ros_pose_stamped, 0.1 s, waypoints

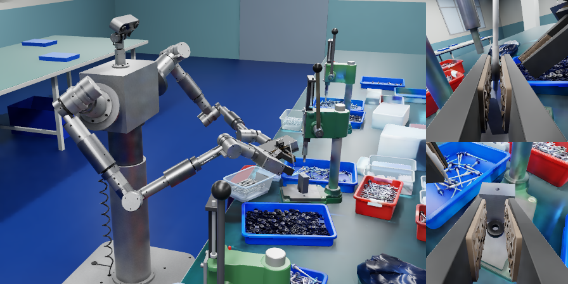R 690 -12 129, 66 56 -50, 64 -77 0, 13. L 687 62 146, 63 -77 2, -75 -62 -24, 6. Base. Camera 958 -1723 863, -29 89 -34, 95 31 0
right_pose: {position: {x: 0.6902, y: -0.0118, z: 0.1289}, orientation: {x: -0.815, y: -0.296, z: -0.468, w: 0.172}}
right_gripper: {position: 0.0131}
left_pose: {position: {x: 0.6874, y: 0.0620, z: 0.1462}, orientation: {x: 0.591, y: -0.373, z: 0.678, w: 0.228}}
left_gripper: {position: 0.0063}
base: {forward: 0.0000, left: 0.0000, turn_left: 0.000}

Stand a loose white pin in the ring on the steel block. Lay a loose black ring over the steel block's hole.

right_pose: {position: {x: 0.6908, y: -0.0111, z: 0.1297}, orientation: {x: -0.812, y: -0.300, z: -0.469, w: 0.175}}
right_gripper: {position: 0.0098}
left_pose: {position: {x: 0.6883, y: 0.0631, z: 0.1452}, orientation: {x: 0.592, y: -0.373, z: 0.677, w: 0.228}}
left_gripper: {position: 0.0024}
base: {forward: -0.0007, left: -0.0002, turn_left: -0.001}
